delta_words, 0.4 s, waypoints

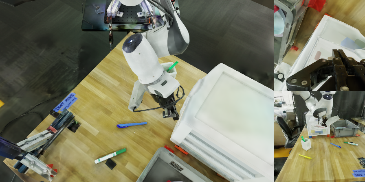R 153 731 268, 46 81 -36, 18 31 93, 0. Camera 906, 1 89 46, 100 -1 0

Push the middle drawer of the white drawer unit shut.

R right 4 down 1 near 2 tipaway 1 cw 1 tipright 1
